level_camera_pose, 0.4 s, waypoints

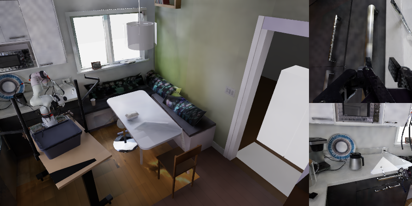R -1558 1597 2495, -81 55 22, -39 -77 50, 34. Camera 1583, 0 52 85, 100 0 0
R110899874419555522461423550034

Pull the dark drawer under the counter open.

R113903878423557531464423553034
